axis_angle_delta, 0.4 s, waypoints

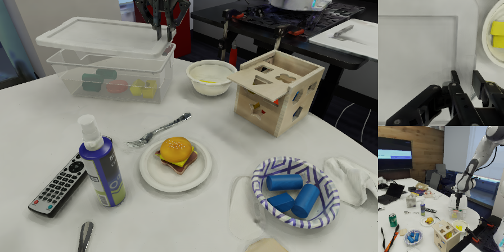R 462 -102 175, 2 -1 -100, -59 80 -2, 24. Camera 844 420 405, -51 -57 -65, -74 67 0

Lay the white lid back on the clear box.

position: -0.3 0.0 -1.6; rotation: 0.35 0.82 0.45 2.1; gripper: 0.0
